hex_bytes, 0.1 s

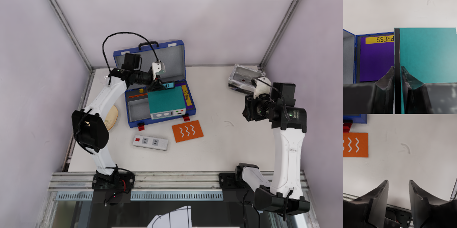R 299 678 399, -19 72 67, 97 1 26, 30. L -61 721 574, 87 46 18, 16 8 -98, 7. Camera 962, -2 86 50, 100 3 0

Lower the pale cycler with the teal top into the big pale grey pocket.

800800800800800800A457B17BA7778278187FFFFF
